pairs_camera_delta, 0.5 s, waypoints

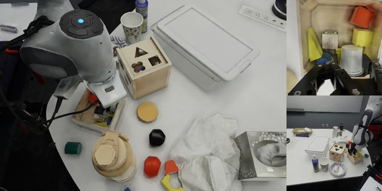R -108 33 620, -1 46 89, 25 -86 44, 50. Camera 612, 0 -46 -89

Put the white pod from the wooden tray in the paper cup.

position x=+0 y=-1 z=-1 rotation rx=-0.2 ry=+0.0 rz=-0.1 grip=-49
